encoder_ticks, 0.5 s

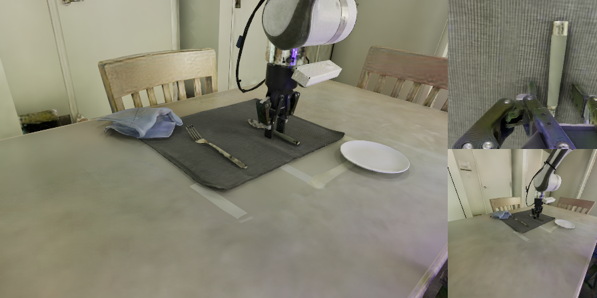R joints 1 40 -4 -107 5 148 -12, 627 -41 14, -1 -1 -100, -5 100 -1, 43. Camera 199 512 330, 65 -59 -48, -65 -76 5
2055,2505,1999,826,2108,3729,1916,43

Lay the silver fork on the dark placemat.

2055,2502,1999,823,2109,3731,1915,1
